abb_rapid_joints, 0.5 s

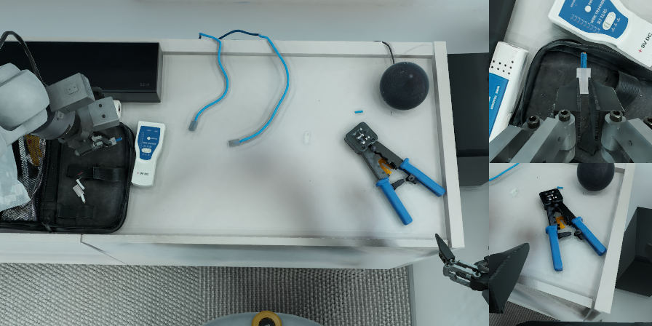R joints -119 71 72 137 26 -28 -34, 308 -319 161, 80 25 -55, 30 -95 0, 98. L joints -56 -38 122 -92 -61 20 36, 474 315 75, 10 -24 -97, -93 -37 0, 10. Camera 156 47 1091, 27 0 -96, 2 -100 0
T_ROB_R: MoveAbsJ [-119.0,70.9,71.5,136.8,25.6,-27.9,-33.7], vmax, fine, tool0;
T_ROB_R: g_MoveTo 98.4;
T_ROB_L: MoveAbsJ [-56.3,-37.9,121.8,-92.2,-61.3,20.0,35.9], vmax, fine, tool0;
T_ROB_L: g_MoveTo 10.4;

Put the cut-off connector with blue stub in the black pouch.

T_ROB_L: MoveAbsJ [-51.1,-38.5,122.6,-82.1,-53.7,8.0,42.8], vmax, fine, tool0;
T_ROB_L: g_MoveTo 0.0;
